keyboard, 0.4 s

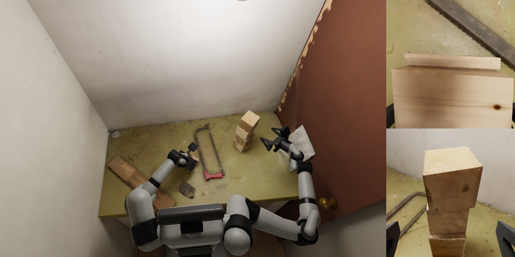R 365 1006 620, -63 21 75, 76 1 64, 89. L -57 1235 574, 27 91 31, 78 -2 -63, 78. Camera 1304, -2 84 55, 100 3 0

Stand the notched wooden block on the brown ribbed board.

L> a88 r19 s40 i1 x17
